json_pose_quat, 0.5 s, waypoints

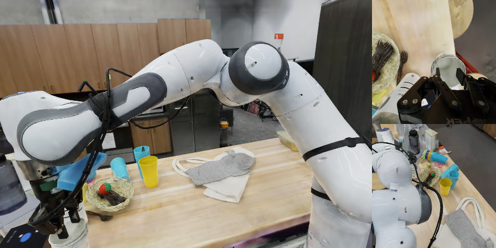R 665 -197 125, -2 1 -100, 29 96 0, 44. Camera 444 220 470, -26 -93 -27, -95 29 -8
{"arm": {"position": [0.665, -0.197, 0.125], "rotation": [0.008, -0.148, -0.989, -0.001], "gripper": 0.044}}

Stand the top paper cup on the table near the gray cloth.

{"arm": {"position": [0.670, -0.197, 0.108], "rotation": [-0.001, -0.161, -0.987, 0.000], "gripper": 0.043}}
